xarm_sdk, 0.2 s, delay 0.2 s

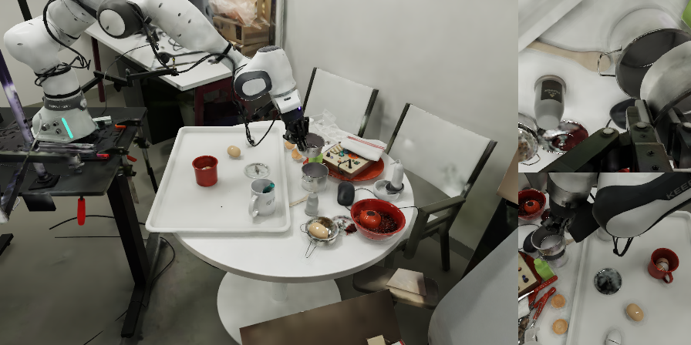R 812 -149 171, 34 -9 -93, 61 78 14, 11. Camera 644 -1200 828, 2 81 -59, 100 -2 0
arm.set_servo_cartesian([812.5, -148.9, 170.6, 171.3, 19.0, 139.4])
arm.set_gripper_position(107)

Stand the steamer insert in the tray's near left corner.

arm.set_servo_cartesian([754.9, -105.6, 192.7, 172.0, 17.0, 150.8])
arm.set_gripper_position(1)
